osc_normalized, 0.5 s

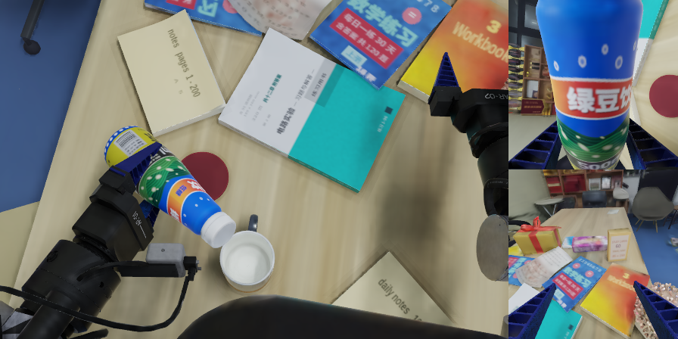R 540 -220 237, 96 15 -26, 14 -99 -3, 103. L 345 180 179, 90 -35 -25, -31 -13 -94, 68. Camera 130 19 883, 31 5 -95, 17 -99 0

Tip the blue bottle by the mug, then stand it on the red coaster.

[0.000, 0.000, 0.000, 0.000, 0.000, 0.000, -1.00, 0.054, -0.168, -0.006, 0.437, -0.137, -0.177, 0.48]
